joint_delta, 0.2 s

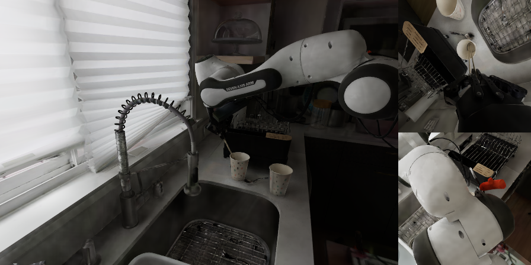R joints -9 21 -11 -83 -18 105 19, 611 -294 205, -12 -35 -93, 54 76 -36, 5. Camera 329 533 540, 41 -85 -35, -90 -43 1

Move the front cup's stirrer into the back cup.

R499506500505501498499495
